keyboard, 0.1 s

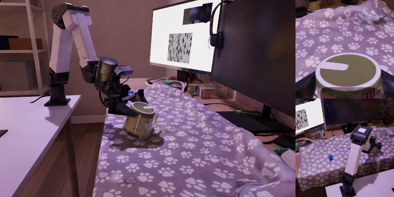R -19 205 585, 76 37 -53, -56 -6 -83, 79. Camera 295, 0 27 96, 100 0 0

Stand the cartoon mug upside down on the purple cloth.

> d1 f2 s1 l1 x17
